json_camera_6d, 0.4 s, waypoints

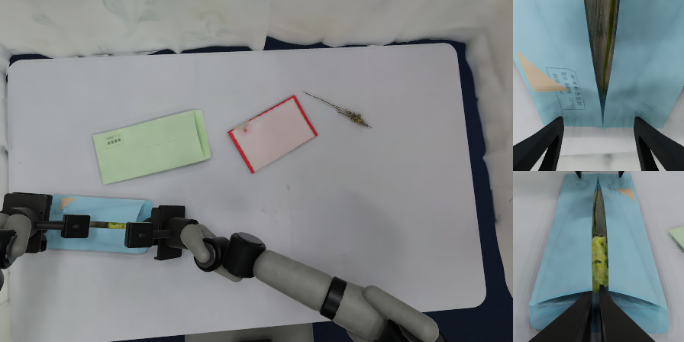R -242 117 703, -89 -2 45, 6 -99 9, 6. L -436 98 691, -25 6 97, -7 99 -8, 59. Camera 742, 6 -9 -99
{"right": {"position": [-0.242, 0.117, 0.703], "rotation": [-0.444, -0.107, -0.890, 0.062, -0.994, 0.089], "gripper": 0.006}, "left": {"position": [-0.436, 0.098, 0.691], "rotation": [0.966, 0.093, 0.243, -0.075, 0.994, -0.085], "gripper": 0.059}}

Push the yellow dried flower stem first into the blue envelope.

{"right": {"position": [-0.208, 0.117, 0.691], "rotation": [-0.494, -0.115, -0.862, 0.069, -0.993, 0.093], "gripper": 0.042}, "left": {"position": [-0.433, 0.098, 0.688], "rotation": [0.968, 0.100, 0.228, -0.079, 0.992, -0.098], "gripper": 0.058}}
